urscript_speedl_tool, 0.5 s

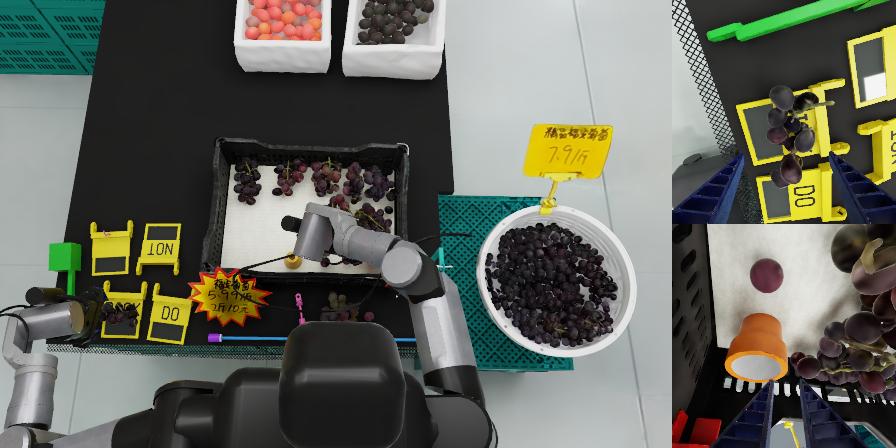R 104 1287 345, 42 90 11, -25 0 97, 25. L -578 1289 150, -10 98 17, 19 -15 97, 78. Camera 1394, 1 96 29, 100 -2 0

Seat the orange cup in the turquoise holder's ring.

speedl(in_tool([-0.003, -0.001, 0.044, 0.01, -0.01, 0.00]), a=5) # right
rq_move(192) # right
speedl(in_tool([0.000, 0.000, 0.000, 0.00, 0.00, 0.00]), a=5) # left
rq_move(63) # left
